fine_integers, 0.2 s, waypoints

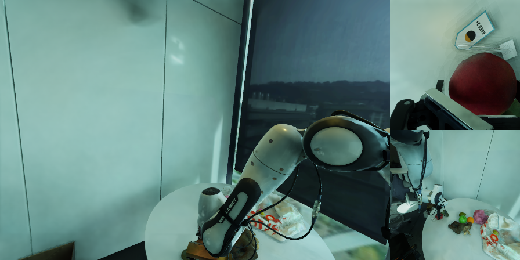R 487 284 35, -2 -1 -100, 53 85 -2, 88. Camera 0 533 684, 94 -32 -14, -31 -95 7
48680,28378,3512,-8591,-30071,192,8780

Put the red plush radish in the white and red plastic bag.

48852,28456,3376,-8745,-30173,108,4835
